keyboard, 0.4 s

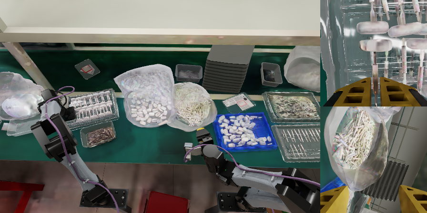R 187 829 382, -15 29 95, -27 -93 24, 50. L -498 903 520, -6 94 33, 97 -3 25, 5. Camera 965, -1 84 54, 100 1 0

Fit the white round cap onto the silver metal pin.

L> x5
